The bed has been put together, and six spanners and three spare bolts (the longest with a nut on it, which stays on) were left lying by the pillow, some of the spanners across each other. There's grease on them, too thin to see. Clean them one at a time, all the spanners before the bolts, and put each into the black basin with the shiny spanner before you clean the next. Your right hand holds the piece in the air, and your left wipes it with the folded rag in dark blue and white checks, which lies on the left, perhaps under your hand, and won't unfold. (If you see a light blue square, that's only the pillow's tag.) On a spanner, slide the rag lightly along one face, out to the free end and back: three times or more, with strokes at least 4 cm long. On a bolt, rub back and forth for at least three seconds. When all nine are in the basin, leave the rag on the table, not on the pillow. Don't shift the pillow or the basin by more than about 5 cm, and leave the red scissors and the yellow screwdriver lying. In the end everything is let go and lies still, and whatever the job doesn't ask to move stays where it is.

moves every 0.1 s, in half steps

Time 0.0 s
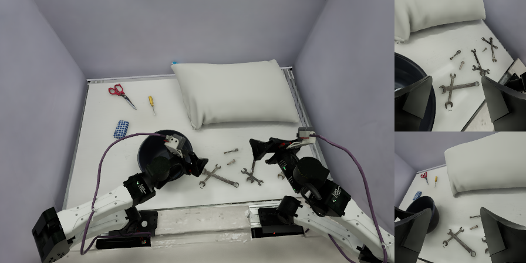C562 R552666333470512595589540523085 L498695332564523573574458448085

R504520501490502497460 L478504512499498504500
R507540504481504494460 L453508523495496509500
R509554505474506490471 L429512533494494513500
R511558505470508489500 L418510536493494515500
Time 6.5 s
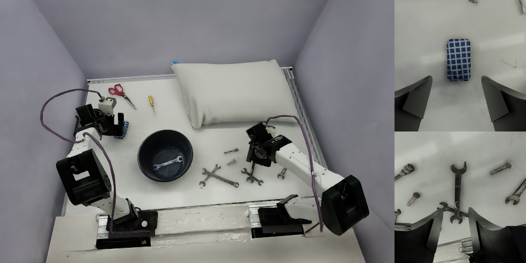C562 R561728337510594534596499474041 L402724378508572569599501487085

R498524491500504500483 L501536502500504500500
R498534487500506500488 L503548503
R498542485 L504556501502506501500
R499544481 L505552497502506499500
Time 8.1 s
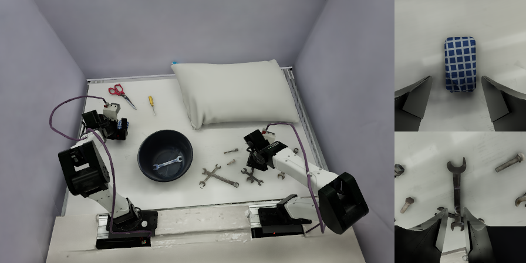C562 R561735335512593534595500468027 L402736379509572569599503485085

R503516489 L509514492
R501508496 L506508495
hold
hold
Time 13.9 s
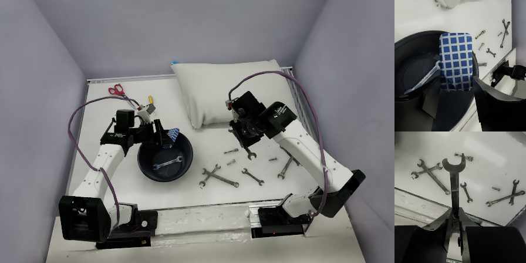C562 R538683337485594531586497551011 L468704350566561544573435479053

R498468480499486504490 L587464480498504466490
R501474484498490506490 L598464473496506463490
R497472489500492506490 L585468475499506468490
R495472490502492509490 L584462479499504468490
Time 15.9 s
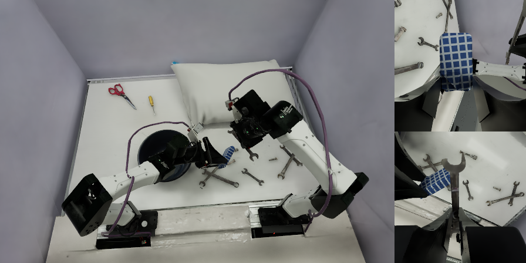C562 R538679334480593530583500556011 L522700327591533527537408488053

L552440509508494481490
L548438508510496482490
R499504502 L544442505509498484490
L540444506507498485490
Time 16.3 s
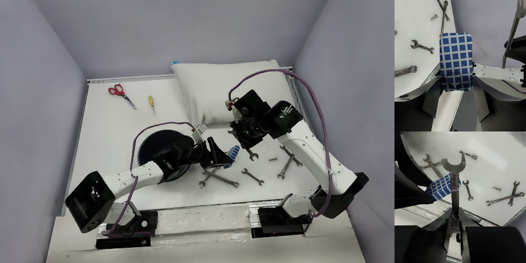C562 R538679334480593530583500556011 L526698327591531529536407488053

L538446505507498485490
L537448503507498485490
L537452501506500487490
L535454502506500487490
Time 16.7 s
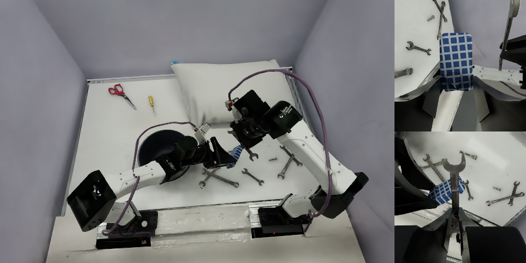C562 R538679334480593530583500556011 L529697326591530529535407487053

L530454505504500487490
L524456505504500487490
L520458504504500487490
L520458504504500487490
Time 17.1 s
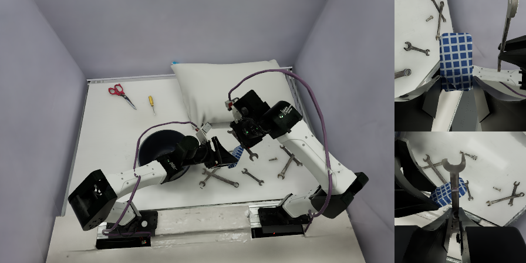C562 R538679335480593530583500556011 L530696326591530529535407488053

L520458504504500487490
L518462503505500489490
L514472502505500491490
L506484502504500495490
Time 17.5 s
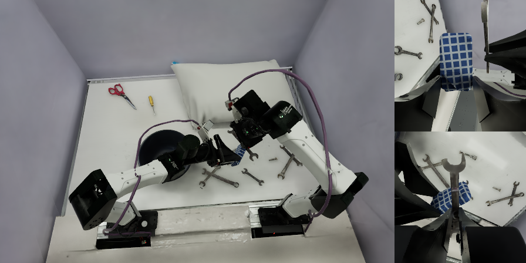C562 R538679335480593530583500556011 L532692327592526530531406486053

L502496501
hold
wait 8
L498484499
L498466499
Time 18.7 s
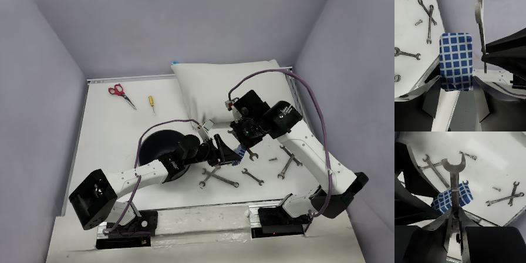C562 R538679335480593530583500556012 L533691327592525530530406485053

L498450499
L498438499
L489452507500498500490
L482464518501494498490
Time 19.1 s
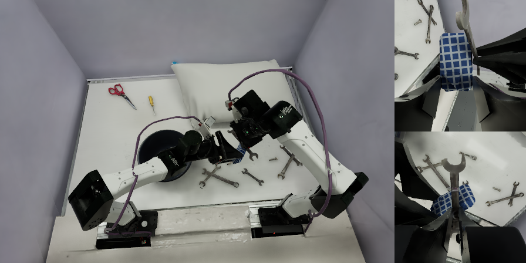C562 R538679335480593530583500556012 L533688327591528529532406487053

L468464545504486495490
L454466568504480495490
L458466564504480495490
L456468564504480495490
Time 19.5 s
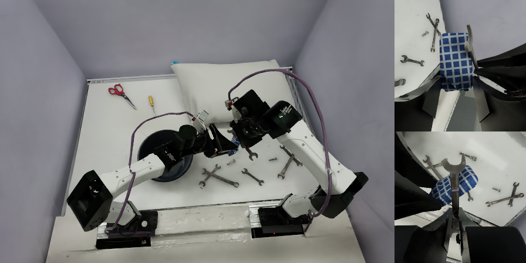C562 R538679335480593530583500556012 L528687336589528537534406490053

L454470561504480495490
R503500497 L459470552504484495490
R503500497 L461470547506484495490
R503500497 L469470534506488495490
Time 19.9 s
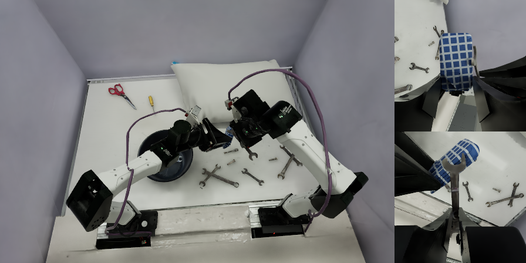C562 R538679335480593530583500556012 L524687343585528544535406493053

R503500497 L486468511506496493490
R501500496 L500468492506502493490
R501500496 L520466460506512493490
L536466438506518493490
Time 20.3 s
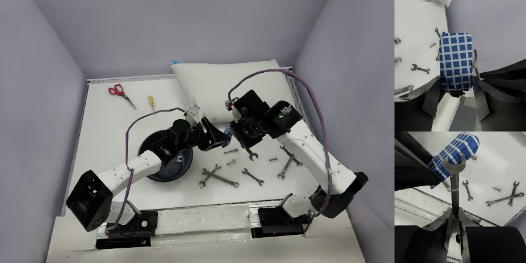C562 R538680335481594529583500556012 L524688343585529544535407494053

L541464427506522493490
R497498503 L544462417507526492490
R497498503 L539462420505524491490
R497498503 L533464426505522491490
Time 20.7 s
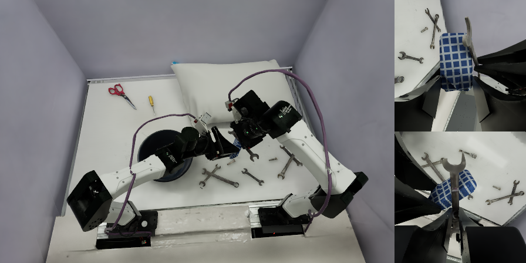C562 R538680334481594529583499556012 L531687331590529533534407489053

R495498503 L528464433505520491490
R497498503 L521464444505516491490
R494498505 L507464477505508491490
R496496505 L496462501505502489490
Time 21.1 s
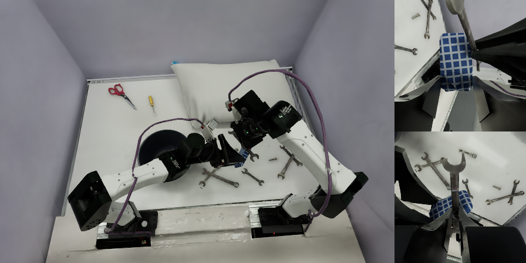C562 R539680334481594529583499556012 L535688324592529527534407487053

R494498505 L475464542505490491490
R497498503 L460466569505482491490
L457466575505480491490
R503500497 L452466575507478492490
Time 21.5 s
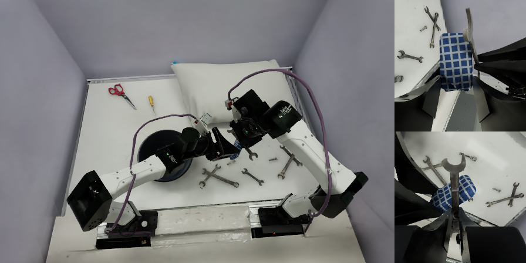C562 R538679335480593530583500556012 L530687333589529535534407490053

R503500497 L451466573507480492490
R503500497 L453468565506482493490
R503500497 L455468558506484493490
R503500497 L461468545504486493490
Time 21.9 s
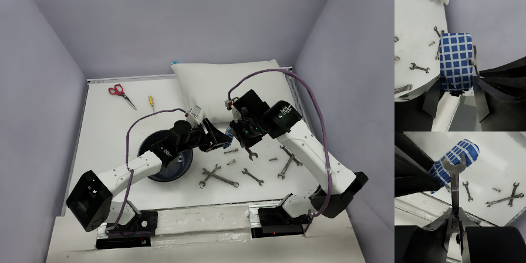C562 R538679335480593530583500556012 L524687342585529544535407493053

R503500497 L486468512504496493490
R503500497 L504468487506504493490
R503500497 L524466455506514493490
R501500496 L539466434506520493490
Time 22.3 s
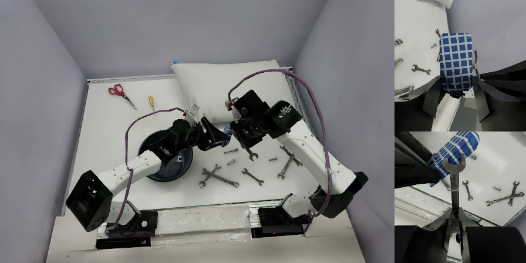C562 R538680334481594529583499556012 L523688343584530545536407494053

L544464423507524492490
R494496505 L548460410507530490490
R494496505 L540460416505528489490
R494498505 L533462424505524491490
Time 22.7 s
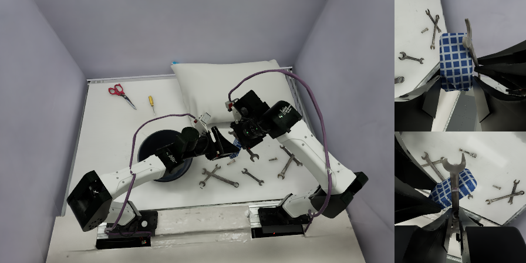C562 R539680334482594529583499556012 L530687332589529535535407490053

R494498505 L529464431505522491490
R496498505 L522464440505520491490
R496498505 L506462475505510491490
R497498503 L493462502505502491490
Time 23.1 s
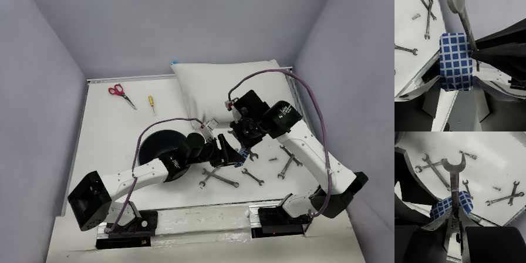C562 R538680335481594530583500556012 L535688324592529527534407487053

L475464541505490491490
L461466566505482491490
L457466573505482491490
L452466575505480491490
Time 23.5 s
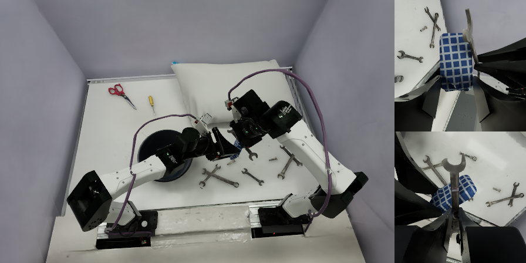C562 R538679335480593530583500556012 L530687333589529535535407490053

R503500497 L451468573505480491490
R503500497 L454468563506482493490
R503500497 L459468552506486493490
R503500497 L464470542506488493490
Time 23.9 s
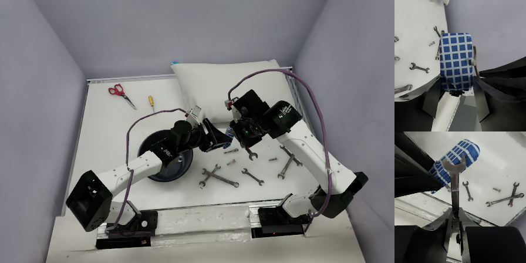C562 R538679335480593530583500556012 L524687343585529545535407494053

R503500497 L483468514504496493490
R503500497 L502468488504504493490
R503500497 L524468455506514493490
R503500497 L539466432506522493490
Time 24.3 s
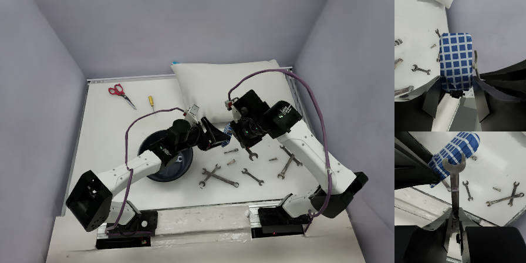C562 R538680335481594530583500556012 L524688343585529545536407494053

L544466423507524492490
L544464417505526491490
L539464420505524491490
L533466424505524491490
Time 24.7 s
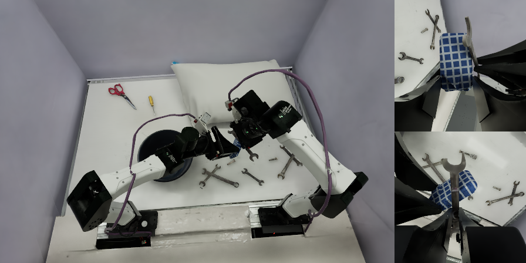C562 R538680334481594529583500556012 L531687331590529534534407489053

L527466431505522491490
L522464442505518491490
R497498503 L506464473505510491490
R494498507 L497462497505504489490
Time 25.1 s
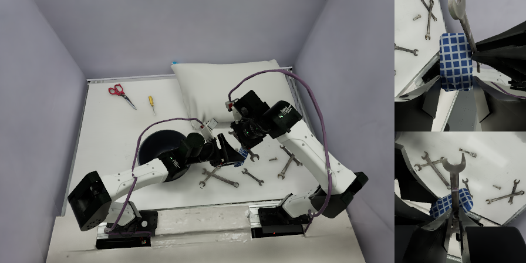C562 R539680334482594529583500556012 L534688324591529528534407487053

R494498507 L476464539505492491490
R496498505 L461466566505484491490
L457468573505480491490
L452466575505480491490
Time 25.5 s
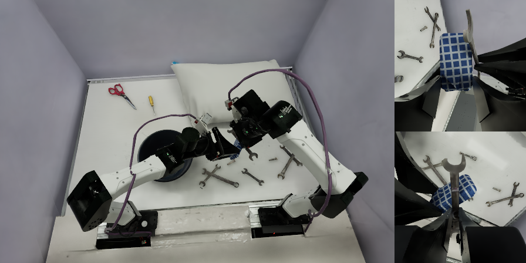C562 R538679335480593530583500556012 L531687332589529534534407489053

L451468573507480492490
L453470565506480493490
L457470554506484493490
L464470543504488493490
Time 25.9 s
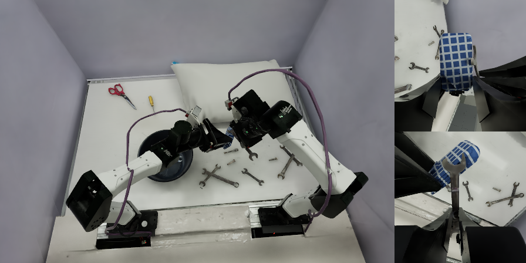C562 R538679335480593530583500556012 L524687343585529544535407493053

L483470516504496493490
L501468490506504493490
R503502497 L524468455506514493490
L539468432506522493490
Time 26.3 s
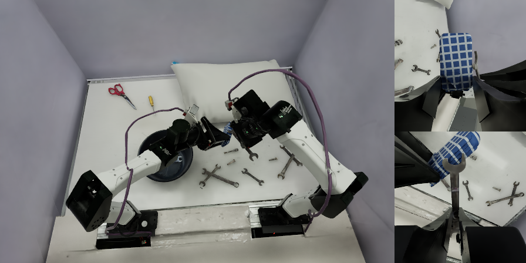C562 R538679334481594529583500556012 L523688343584529545536407494053

L545466422507524492490
R497500503 L548462410505528491490
R497500503 L540464416505526491490
R497498503 L533466424505524491490
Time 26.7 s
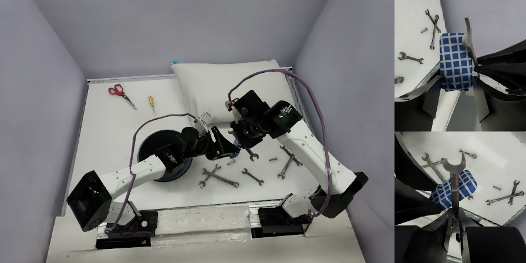C562 R538680334481594529583500556012 L531687331589529534534407489053

R497500503 L527466433505522491490
R497500503 L522466442505518491490
R497498503 L512480462505514491490
R497498503 L506492475505510489490
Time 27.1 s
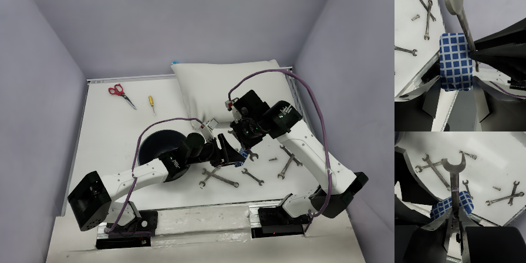C562 R538679334481594529583500556012 L535687324592528528533407486053

L495504494505504491490
L492512498502502492490
L491518502
L491524503
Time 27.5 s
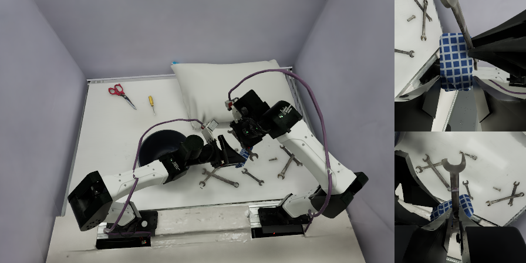C562 R538679335480593530583500556012 L535687323593525528530406484053

L490528505
L490534505498500501490
L490534505
L488534505
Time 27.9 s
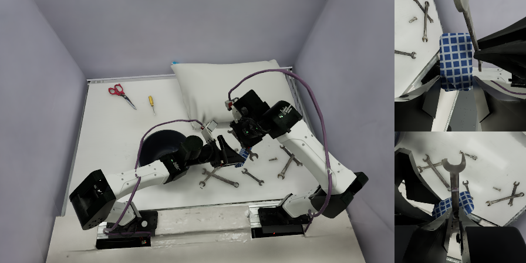C562 R538679335480593530583500556012 L535689324593524528529406484053

L488530505
L489526503
L490522499
L490518497
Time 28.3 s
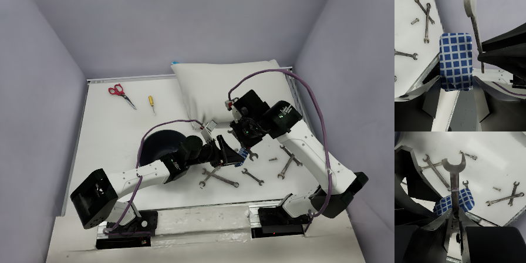C562 R538679335480593530583500556012 L535690325593524529529406484053

L490520497
L490522497
L490518497
L495510496
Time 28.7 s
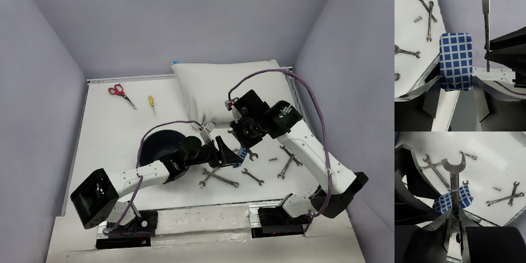C562 R538679335480593530583500556012 L534692325593525528530406485053

hold
hold
hold
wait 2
L474506511500490500490
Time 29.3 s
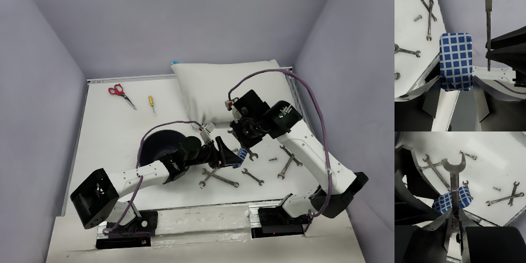C562 R538679335480593530583500556012 L534693325593525527530406485053

L445512523500480500490
L421512535500472500490
L412494542503468497490
L413482545506466493490
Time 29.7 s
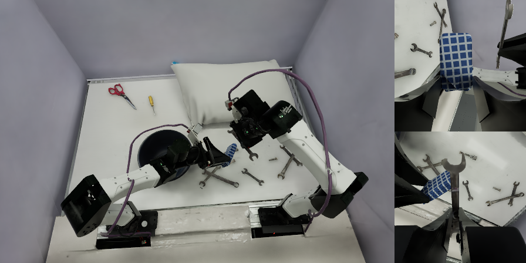C562 R538679335480593530583500556012 L522697328589527537532406490053

L438486533506474495490
R485506500499498498490 L438494533502474499490
R470510501499494498490 L434496539502474499490
R460516502499494498490 L418498544502470501490
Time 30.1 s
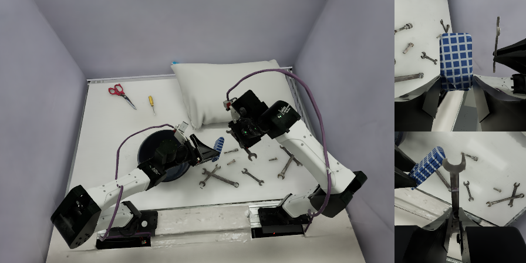C562 R537679334480593530583500556012 L513696332585524546532406491053

R465516504 L431498534500474500490
R452520508501496498490 L433498530499476502490
R433520513502494501490 L430504531497474503490
R416524516504490501490 L415510539494470505490
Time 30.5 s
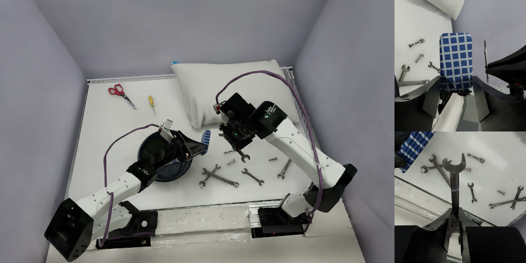C562 R529682333481595526579499561012 L500694339577522560531405494053

R426524515503492503490 L433510528494476505490
R428524518503492503490 L434510526494478505490
R424522517505492504490 L432514525494478505490
R411522519505490504490 L417514531494474505490
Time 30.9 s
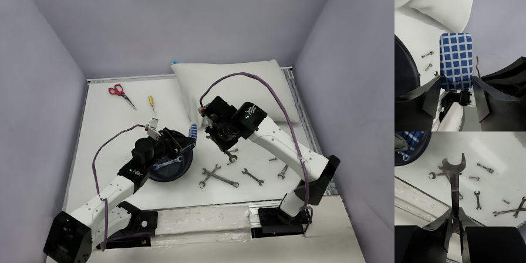C562 R518686334479595525575499566012 L489694345568522570532405499053

R423522514503492503490 L435512522495480503490
R423524512502492501490 L438510519495482503490
R423524514502492501490 L435512520495482503490
R412524513504490501490 L421512526495478503490
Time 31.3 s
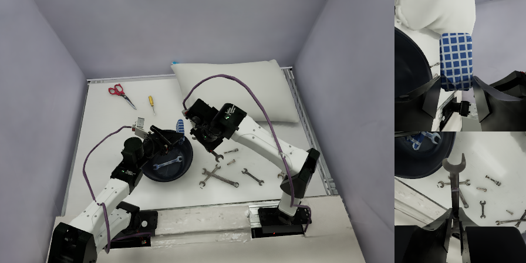C562 R505689335478595524572500570012 L477694350558522578531405504053

R430524510502492501490 L437510521495482503490
R429526506502490501490 L442510520497484503490
R426524509502490501490 L440510519497484503490
R413524511501488502490 L425510527497478503490
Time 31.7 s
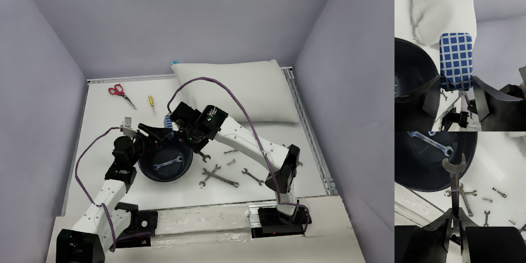C562 R493693336475594523567500574012 L466694355548522585530405508053

R433526509501490498490 L439510521496482505490
R439538500501488498490 L442510520496484505490
R444542498502488501490 L439510523496482505490
R433542501505486506490 L421508533496478505490
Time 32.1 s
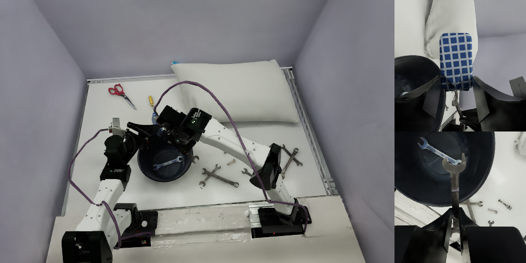C562 R484697336475594522565500576012 L457695358539523589529405512053

R436534506506488508490 L440504526499482504490
R434546509504486507490 L439496528501484504490
R440558511503484505490 L438484532505482506490
R436570510503482505490 L421480541505478506490
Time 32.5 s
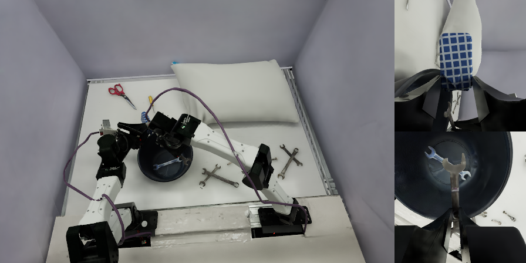C562 R476704336473594521561500580012 L446699361528527592526406520053

R448558507503484505490 L437474537507482506490
R457566504499486502490 L438466538510482507490
R466572500499488498490 L443462537512484508490
R473582500495490494490 L436464539510482507490
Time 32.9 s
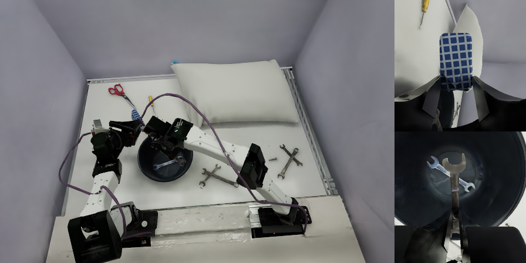C562 R470714338472594520557499582012 L435700366517529594524406524053

R482576499494492492490 L448464534510486507490
R489572497495494494490 L469464526510490507490
R493558496499494498490 L484464518510496507490
R492550498 L489466515510496507490
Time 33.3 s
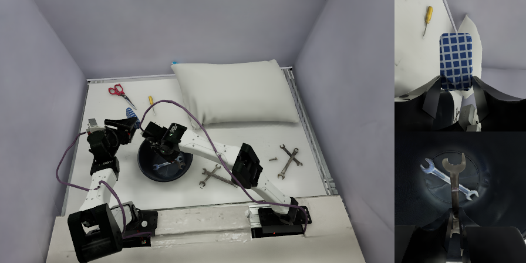C562 R469724338476595518556499583012 L431700368514528595523406524053

R490542497 L492468514508496507490
R490530499501496504490 L490470514508496507490
R490526499501496504490 L490472514507496506490
R494526498 L492474512507498506490
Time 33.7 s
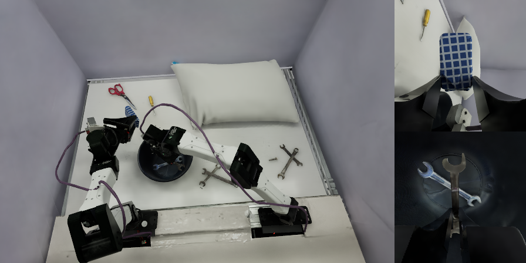C562 R468728338475595518556499583012 L431697369512526596524405522053

R497526497 L496482507505498506490
R497528495 L499496502
R499528496 L500504500
R499522496499496502514 L502504499
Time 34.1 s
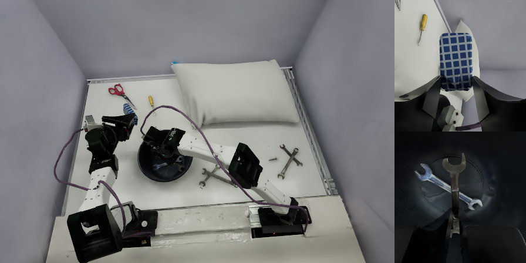C562 R468731338475595518556499583012 L430695370511524596526406521053

R499514496499496502512 L502504499
R497508495499496502511 L502504499
R502508494 L502504499
R504510493 L502504499
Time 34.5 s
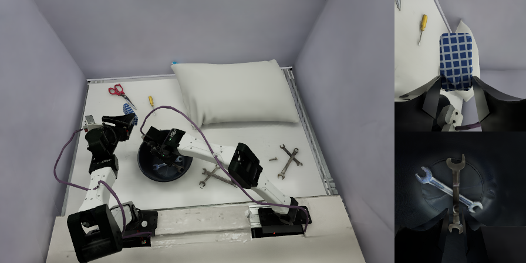C562 R467732338473594519556499583023 L430695370511524596526406521053

R504508493 L502504499
R507508492
R506504493
R504500495
